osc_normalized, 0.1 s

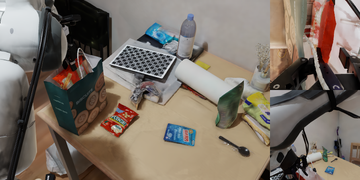R 445 365 273, -4 -44 -90, 17 -89 43, 38. Camera -8 -330 971, 54 44 -72, 64 -77 0

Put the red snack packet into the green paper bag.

[0.002, -0.003, 0.068, 0.044, 0.007, 0.002, 0.14]
